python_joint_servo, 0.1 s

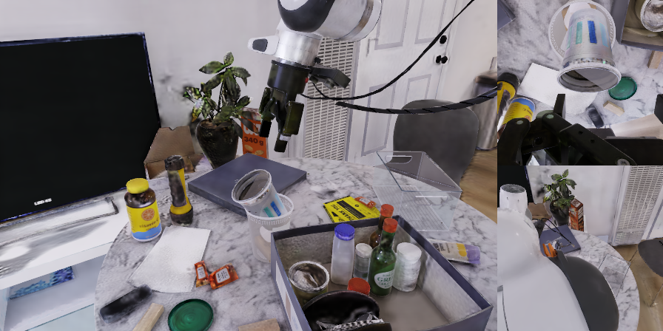R joints 15 25 -10 -95 22 128 -71, 699 119 302, 11 24 -96, -89 45 1, 87. Camera 258 600 572, 65 -62 -44, -70 -72 -3
arm.servo_j([0.259, 0.444, -0.182, -1.657, 0.393, 2.225, -1.236])
arm.gripper.move(0.087)

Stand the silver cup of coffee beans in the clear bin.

arm.servo_j([0.234, 0.460, -0.166, -1.678, 0.456, 2.273, -1.293])
